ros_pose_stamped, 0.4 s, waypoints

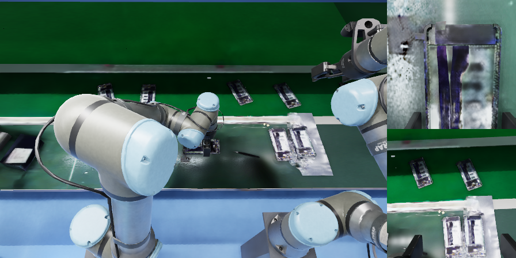R 375 -385 412, 47 -1 -88, -2 -100 0, 87. L 367 -30 4, 0 0 -100, 100 0 0, 88. Camera -138 32 928, 54 -1 -84, -1 -100 1
right_pose: {position: {x: 0.3752, y: -0.3847, z: 0.4124}, orientation: {x: 0.970, y: -0.012, z: 0.243, w: 0.003}}
right_gripper: {position: 0.0869}
left_pose: {position: {x: 0.3672, y: -0.0305, z: 0.0043}, orientation: {x: -0.706, y: -0.708, z: -0.002, w: 0.001}}
left_gripper: {position: 0.0876}

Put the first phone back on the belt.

right_gripper: {position: 0.0876}
left_pose: {position: {x: 0.3673, y: -0.0300, z: 0.0320}, orientation: {x: -0.706, y: -0.708, z: -0.002, w: 0.001}}
